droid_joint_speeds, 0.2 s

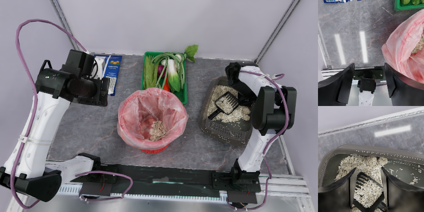R joints 3 111 86 -72 54 108, 353 -396 121, -4 -81 -59, -99 13 -11, 49. L joints -12 64 83 -78 -5 -7, 207 267 276, 52 -3 -86, -8 -100 -1, 62. Camera -150 32 848, 52 1 -85, 5 -100 2

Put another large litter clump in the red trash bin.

[-0.06, 0.08, -0.21, 0.37, 0.01, -0.10, 0.41, 0.00, 0.00, 0.00, 0.00, 0.00, 0.00, 0.23]
